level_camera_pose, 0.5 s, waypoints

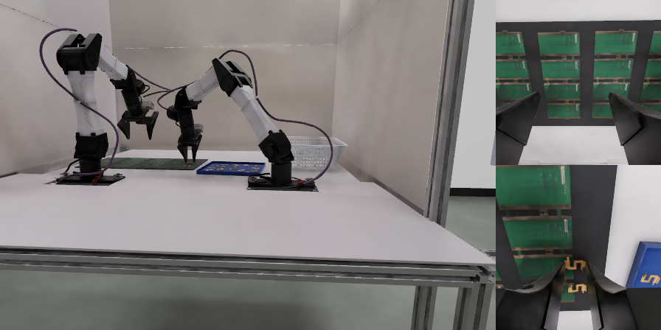R -239 199 1214, 6 91 40, 99 -2 -11, 27. L -462 107 1264, 5 86 51, 99 0 -10, 94. Camera 226, 0 18 98, 100 0 0
R440550553506591540599498489027 L384527566505586551599500490094

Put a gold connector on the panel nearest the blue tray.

R440550554505591540599499490020 L384527566505586551599500490095
